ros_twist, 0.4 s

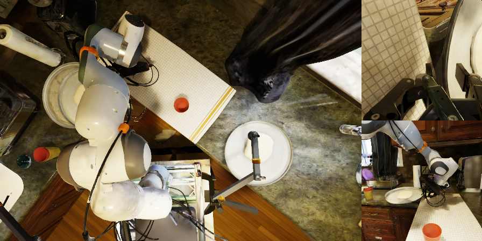R 541 208 74, -39 52 -76, -44 62 65, 34. Camera 331 -191 900, 0 7 -100, 6 -100 -7

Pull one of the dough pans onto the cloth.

twist: {linear: {x: 0.000, y: -0.001, z: 0.000}, angular: {x: 0.00, y: 0.00, z: 0.00}}
gripper: {position: 0.034}
